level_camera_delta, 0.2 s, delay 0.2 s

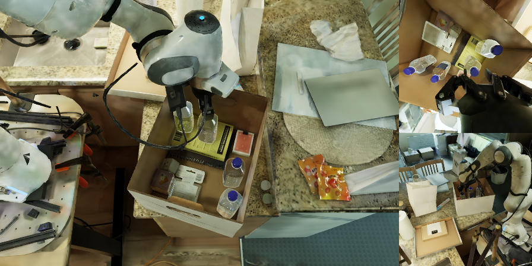R 18 733 445, 2 100 2, -21 -1 98, 57. Camera 976, 1 89 45, 100 -1 0

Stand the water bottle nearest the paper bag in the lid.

R509496499499499498499
